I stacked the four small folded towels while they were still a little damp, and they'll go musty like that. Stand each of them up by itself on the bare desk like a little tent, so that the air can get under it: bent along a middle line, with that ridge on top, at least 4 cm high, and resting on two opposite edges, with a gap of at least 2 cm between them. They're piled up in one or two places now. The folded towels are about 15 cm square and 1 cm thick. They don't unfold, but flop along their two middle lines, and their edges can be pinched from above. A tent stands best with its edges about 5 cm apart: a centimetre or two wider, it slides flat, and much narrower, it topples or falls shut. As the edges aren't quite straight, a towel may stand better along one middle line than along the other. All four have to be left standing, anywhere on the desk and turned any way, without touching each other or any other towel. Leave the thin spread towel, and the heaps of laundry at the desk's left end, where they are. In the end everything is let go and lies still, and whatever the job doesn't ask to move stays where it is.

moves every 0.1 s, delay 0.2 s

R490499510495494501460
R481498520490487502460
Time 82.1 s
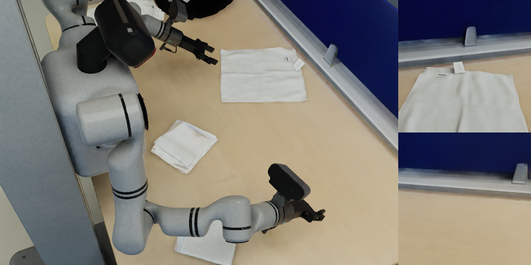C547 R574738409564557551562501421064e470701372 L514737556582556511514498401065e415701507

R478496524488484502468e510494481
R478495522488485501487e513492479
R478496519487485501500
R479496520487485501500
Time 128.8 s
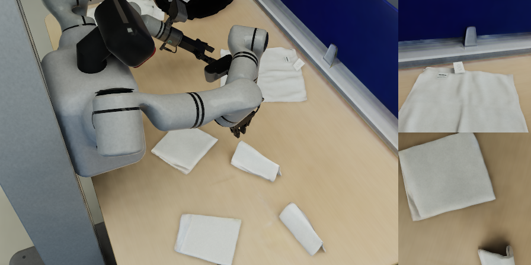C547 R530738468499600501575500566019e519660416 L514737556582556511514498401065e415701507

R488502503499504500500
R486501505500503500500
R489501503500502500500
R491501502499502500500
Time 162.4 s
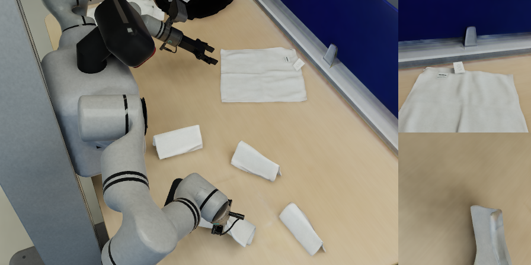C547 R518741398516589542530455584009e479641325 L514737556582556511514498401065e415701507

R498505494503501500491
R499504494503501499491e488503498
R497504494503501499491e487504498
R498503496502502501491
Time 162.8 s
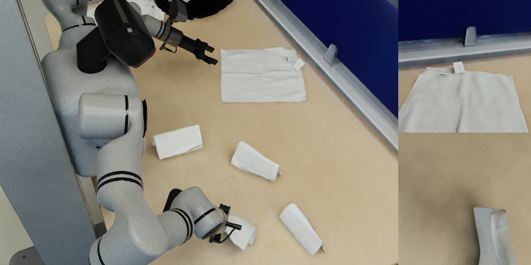C547 R518743395518587546529451582009e476641324 L514737556582556511514498401065e415701507

R499502498
hold
hold
hold
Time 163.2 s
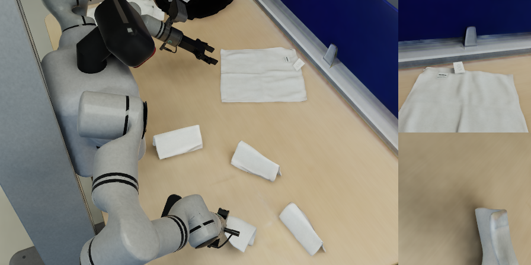C547 R517744394518586548530449581009e473641324 L514737556582556511514498401065e415701507

R497512493504501498491
R494524485509501497491
R491529482510506499491
R494526495511506500491
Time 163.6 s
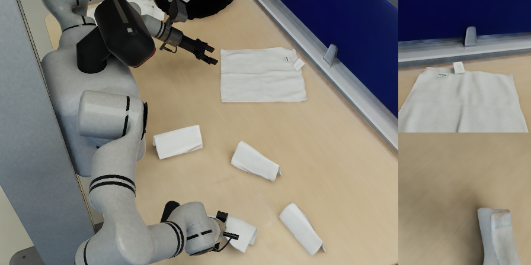C547 R517747392520584551525446580009e469645324 L514737556582556511514498401065e415701507

R496523503509503500491
R500518506508502499491
R500514505506501499491
R501512504504502500491
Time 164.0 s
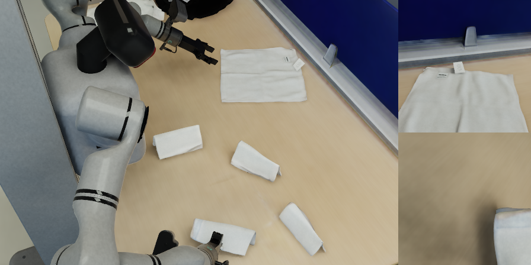C547 R515758388524577559527436572009e457660328 L514737556582556511514498401065e415701507

R501509503
R501507501502500499491
R500507501
R500505501
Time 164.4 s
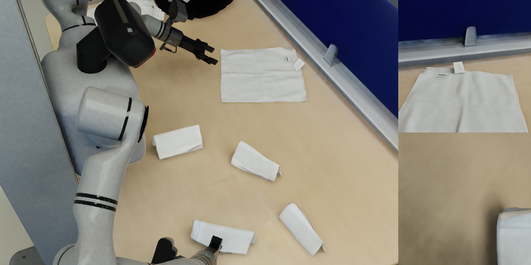C547 R515763389525574562527433569009e455667331 L514737556582556511514498401065e415701507

R500504500
R499505498502500499491
R500505498
R500502500
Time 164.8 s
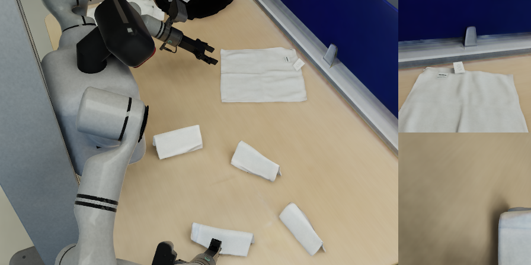C547 R515765389525573563526432568009e455669332 L514737556582556511514498401065e415701507

hold
hold
hold
R500500501500500500514
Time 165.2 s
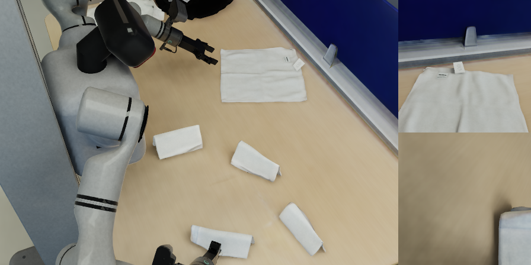C547 R515766388526572564526431567009e454671333 L514737556582556511514498401065e415701507

R500500501500500500511
R500500501500500500509
hold
hold
hold
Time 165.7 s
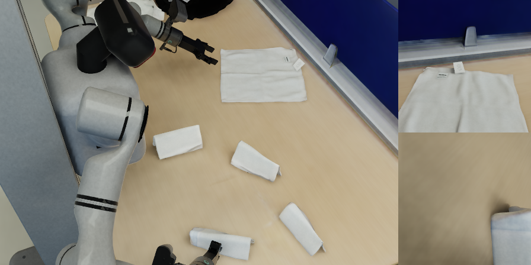C547 R515766388526572564526431567019e454671333 L514737556582556511514498401065e415701507

R497491493495500503500
R495483485489500505500
R495468480483499505500
R495457482481499506500
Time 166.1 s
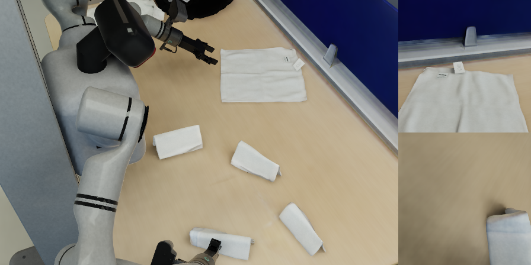C547 R514763388524575562530434569019e456665331 L514737556582556511514498401065e415701507

R501459489481496505500
R507467492480495504500
R517471500480494503500e548470508
R520473505480495504500e547492512
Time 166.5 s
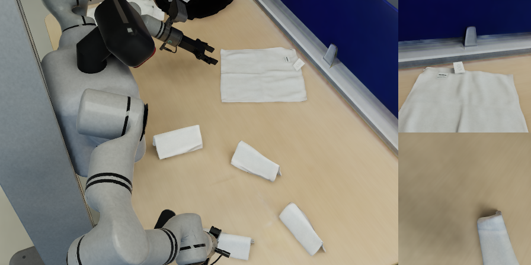C547 R512749385515589542539455581019e471640324 L514737556582556511514498401065e415701507

R527477512482495503500
R526482515485496504500
R522487516490498503500
R518493515493499502500
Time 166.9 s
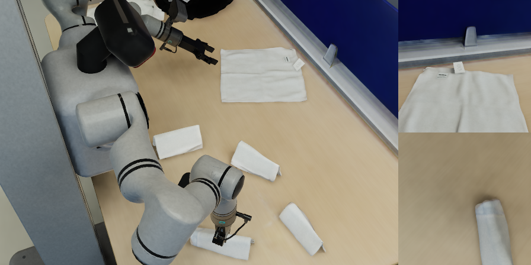C547 R519739387507598518538481590019e492635329 L514737556582556511514498401065e415701507

R515497512494499502500
R513497512496499502500
R510498510496499502500
R508499507497500501500
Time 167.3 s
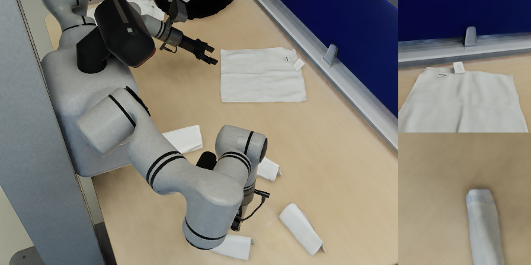C547 R527737392503600508537492592019e507639338 L514737556582556511514498401065e415701507

R506499506498500501500
R505499504497500501500
R506499504497500501500
R506499505
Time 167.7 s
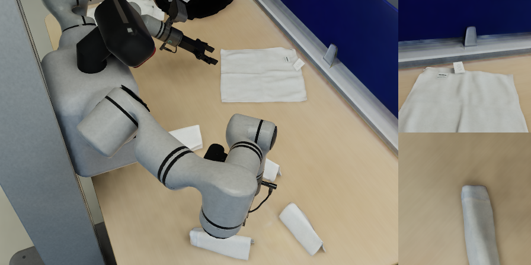C547 R530736395501600503537496593019e512641344 L514737556582556511514498401065e415701507

R505499504498500501500
R503500502
hold
hold
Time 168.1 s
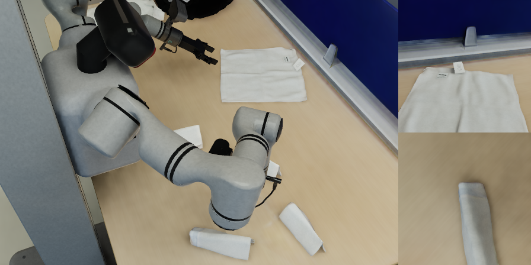C547 R532736397500600501537499593019e515642347 L514737556582556511514498401065e415701507

hold
hold
hold
hold
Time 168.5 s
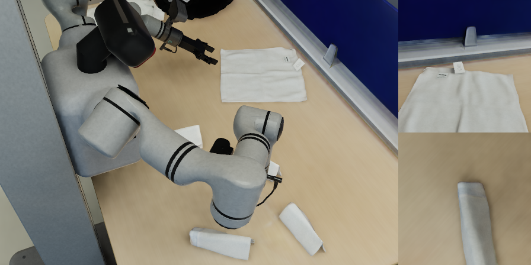C547 R532736397500600500537500593019e516642348 L514737556582556511514498401065e415701507

hold
hold
hold
hold
